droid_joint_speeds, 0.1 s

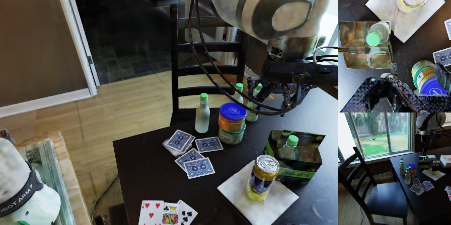R joints -15 24 2 -106 -3 131 -58, 621 -150 221, -1 -3 -100, -74 67 -1, 58. Camera 172 -406 623, 37 66 -66, 85 -52 -4

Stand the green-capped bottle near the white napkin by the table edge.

[-0.11, 0.20, -0.04, 0.25, 0.02, -0.06, -0.13, 0.34]
